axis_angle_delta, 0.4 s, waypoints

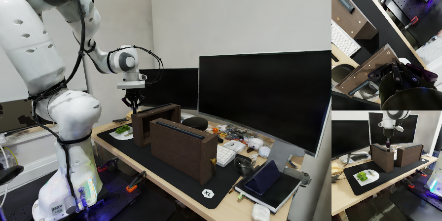R 380 150 212, -1 -1 -100, -71 70 0, 6. Camera -164 -589 488, 70 65 -29, 67 -74 -3

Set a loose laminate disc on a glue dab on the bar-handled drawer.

position: 0.2 0.6 0.5; rotation: 0.12 -0.10 -0.99 4.5; gripper: 0.0
